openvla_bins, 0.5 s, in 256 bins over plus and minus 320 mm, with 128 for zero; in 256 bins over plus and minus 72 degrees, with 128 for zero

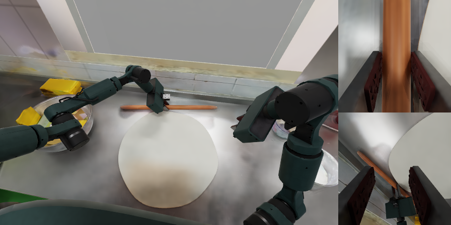R 226 35 528, -13 25 96, -62 74 -28, 30. L -13 -31 840, 47 46 75, 0 85 -53, 23. Base. Head 10 50. Camera 648, -1 -64 -77

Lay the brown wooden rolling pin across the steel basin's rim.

128 128 128 128 128 128 90 128 127 128 129 128 128 26 128 128 128 128 128
